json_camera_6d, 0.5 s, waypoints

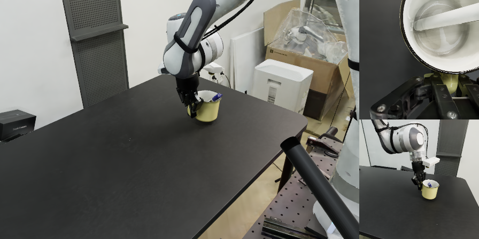R 44 -23 1093, 14 79 60, 53 46 -72, 16. Camera 624, 0 -84 -54
{"arm": {"position": [0.044, -0.023, 1.093], "rotation": [0.838, -0.416, 0.353, 0.528, 0.456, -0.716], "gripper": 0.016}}

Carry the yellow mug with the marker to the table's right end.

{"arm": {"position": [0.043, -0.014, 1.099], "rotation": [0.838, -0.416, 0.354, 0.529, 0.459, -0.714], "gripper": 0.000}}
